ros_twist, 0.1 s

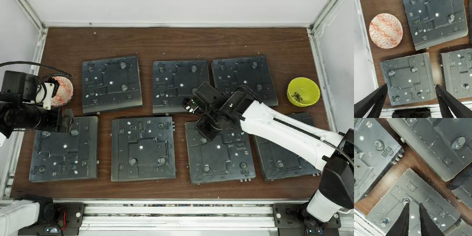R 265 -85 92, 15 19 -97, 75 -66 -1, 16. L 265 362 162, 32 -4 -95, -13 -99 0, 88. Camera -1 6 861, 36 0 -93, 0 -100 0

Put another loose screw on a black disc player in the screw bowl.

right_twist: {linear: {x: -0.051, y: 0.126, z: -0.006}, angular: {x: 0.01, y: -0.01, z: 0.23}}
right_gripper: {position: 0.018}
left_twist: {linear: {x: 0.000, y: 0.000, z: 0.000}, angular: {x: 0.00, y: 0.00, z: 0.00}}
left_gripper: {position: 0.088}
